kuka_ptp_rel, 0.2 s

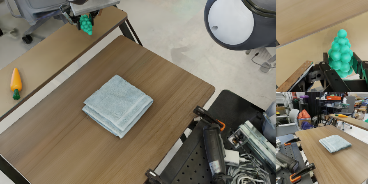R joints -11 53 11 -62 -11 123 20, 808 -64 177, 14 -1 -99, 34 94 4, 43. Camera 211 359 780, 38 -44 -81, -76 -65 0

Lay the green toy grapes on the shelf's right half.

PTP_REL {A1 -0.07, A2 0.98, A3 -0.14, A4 -0.36, A5 -0.06, A6 1.07, A7 0.27}
GRIP(3.2)
